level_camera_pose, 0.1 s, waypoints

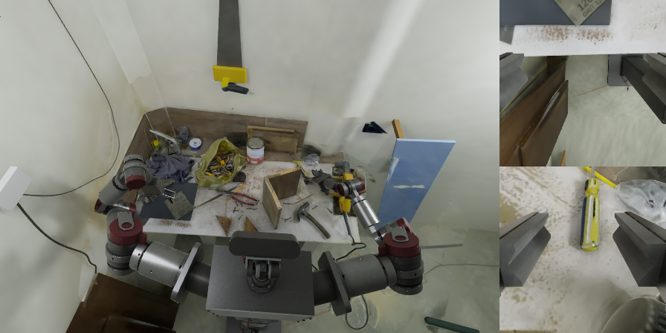R 335 1341 787, -23 72 65, 84 -18 51, 48. L -414 1141 529, 1 100 2, 100 -1 -9, 82. Camera 1441, -1 85 53, 100 1 0
R584835447477572565584482551048 L397785382501600502600499491082

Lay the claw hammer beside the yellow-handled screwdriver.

R587832424470572563583487555064
